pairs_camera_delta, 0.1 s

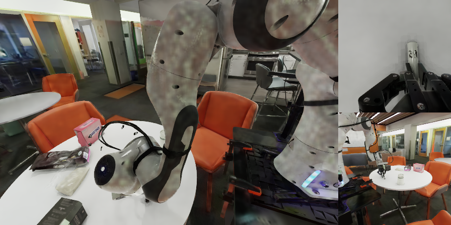R -58 327 593, 29 55 78, 85 23 -47, 17. Camera 587, -4 -88 -48

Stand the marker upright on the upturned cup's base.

position x=-1 y=-60 z=-32 rotation rx=-9.8 ry=-2.5 rz=+5.3 grip=-17
